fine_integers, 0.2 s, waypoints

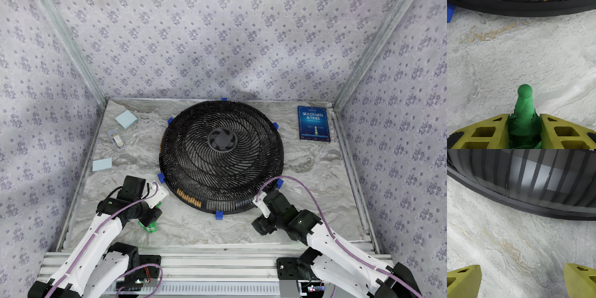R 168 -158 58, 35 30 -89, 68 -73 2, 63. L 177 239 68, 28 -24 -93, -64 -77 0, 20. Camera -92 4 968, 51 -1 -86, 2 -100 2
16761,-15799,5816,-27085,-10798,-6659,6344,17723,23897,6815,27910,-10042,5277,2025

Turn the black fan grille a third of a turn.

14558,-7490,7095,-29394,-5899,-7072,6398,17750,23889,6827,27908,-10043,5288,0
